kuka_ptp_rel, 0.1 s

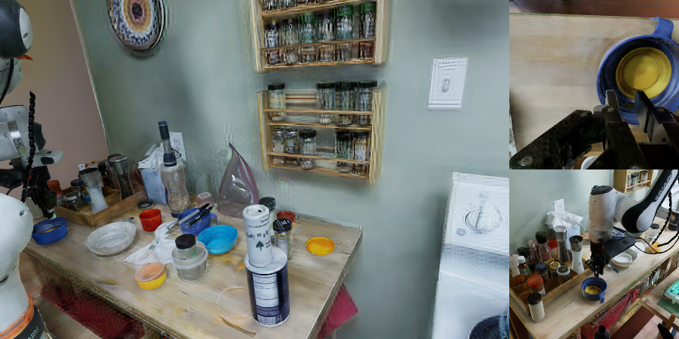R joints 20 16 38 -129 -16 142 67, 282 463 96, 0 2 -100, -3 100 2, 22. Camera -70 -600 526, 77 53 -36, 54 -84 -9

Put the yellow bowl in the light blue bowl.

PTP_REL {A1 0.20, A2 0.12, A3 -0.08, A4 0.12, A5 -0.14, A6 0.01, A7 0.24}
GRIP(22.4)
